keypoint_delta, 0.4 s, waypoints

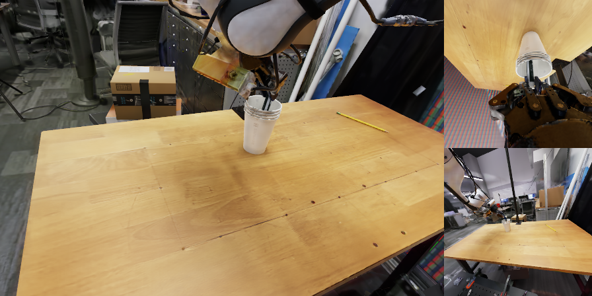R 135 223 576, 50 78 39, -64 3 77, 17. Camera 383, 6 56 83, 99 -10 0

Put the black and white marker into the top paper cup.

R502517505484503515506501489
